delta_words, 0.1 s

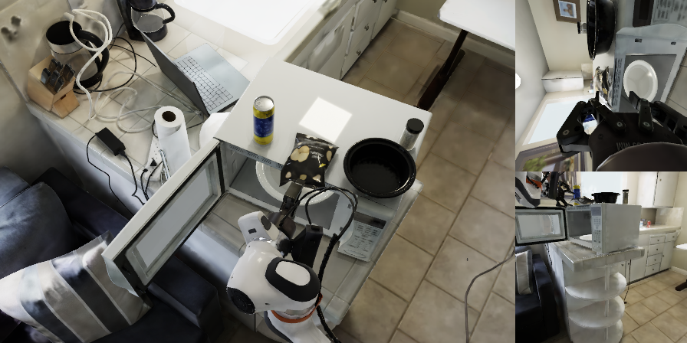R 104 983 564, 40 27 88, -12 96 -25, 69. Camera 1322, 0 84 54, 100 0 0

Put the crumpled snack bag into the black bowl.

R right 8 away 19 tipaway 6 ccw 1 tipright 3 open 1
